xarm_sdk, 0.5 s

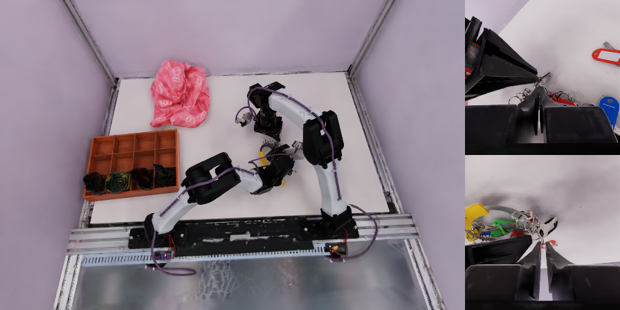R 359 -154 60, -4 -11 -99, 94 -34 0, 9. L 328 -156 51, 92 -36 -18, -40 -75 -53, 2. Camera -177 47 947, 47 -2 -89, -5 -100 0
right.set_servo_cartesian([359.1, -153.9, 60.4, -179.9, 7.0, 70.0])
right.set_gripper_position(86)
left.set_servo_cartesian([328.2, -156.1, 51.0, -109.1, -55.8, -95.2])
left.set_gripper_position(17)

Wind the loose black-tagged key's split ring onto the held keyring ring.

right.set_servo_cartesian([360.3, -149.5, 57.2, -180.2, 7.4, 69.7])
right.set_gripper_position(85)
left.set_servo_cartesian([328.2, -156.2, 54.2, -108.5, -56.1, -95.4])
left.set_gripper_position(0)
